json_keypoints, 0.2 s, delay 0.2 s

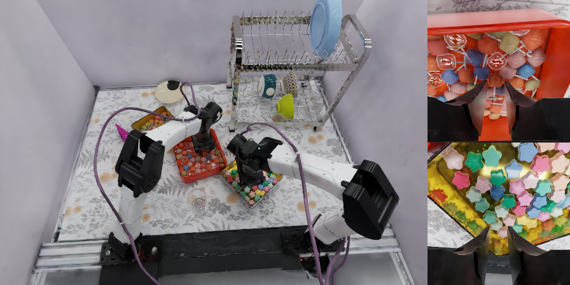R 196 -102 68, 21 4 -98, 11 -99 -2, 24. L 359 50 27, 24 4 -97, 22 -98 2, 25. Camera -88 26 831, 52 -2 -86, -5 -100 -1
{"right": {"points": [170.9, -107.6, 185.1, 193.2, -80.5, 68.2, 198.0, -124.4, 67.3]}, "left": {"points": [330.7, 46.0, 143.7, 364.1, 28.8, 27.6, 354.3, 72.2, 26.9]}}

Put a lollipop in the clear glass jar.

{"right": {"points": [171.5, -107.8, 180.7, 197.8, -82.6, 64.1, 201.6, -127.4, 64.0]}, "left": {"points": [331.2, 42.5, 129.8, 362.6, 28.4, 12.9, 352.9, 69.8, 13.0]}}
